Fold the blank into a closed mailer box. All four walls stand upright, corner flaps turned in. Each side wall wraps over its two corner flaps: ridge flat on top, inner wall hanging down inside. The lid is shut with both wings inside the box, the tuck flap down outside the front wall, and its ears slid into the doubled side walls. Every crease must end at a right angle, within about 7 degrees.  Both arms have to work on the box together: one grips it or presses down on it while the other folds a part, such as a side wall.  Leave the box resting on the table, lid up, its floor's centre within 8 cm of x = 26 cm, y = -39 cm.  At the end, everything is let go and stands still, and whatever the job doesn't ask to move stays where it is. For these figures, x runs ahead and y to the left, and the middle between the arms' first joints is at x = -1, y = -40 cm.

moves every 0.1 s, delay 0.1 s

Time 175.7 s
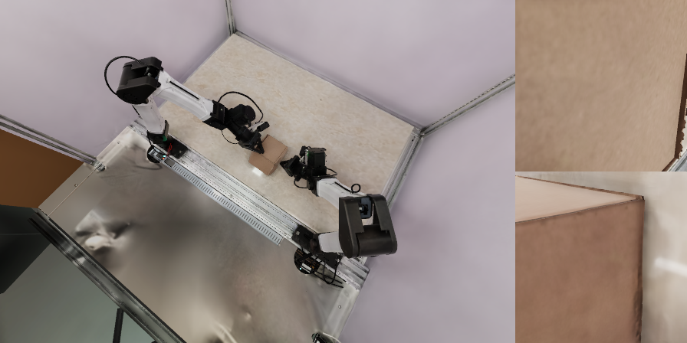C573 R523699319440563550550577461000 L503691328565565461552424461000

R490496494
R490498490
R489496489
R489494489
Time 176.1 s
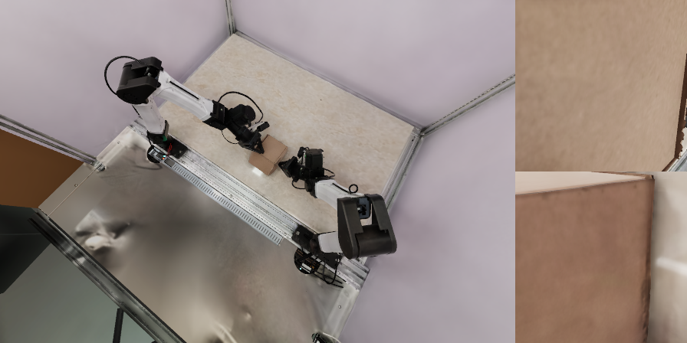C573 R521699318440563549550577462000 L503691328565565461552424461000

R489493489
R492494492
R494494496
R496494499
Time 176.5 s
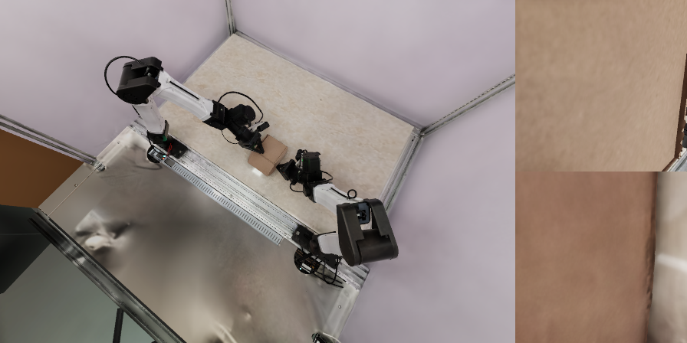C573 R519699315440563550550578462000 L503691328565565461552424461000

R496495499
R502491499
R508488499
R516483488
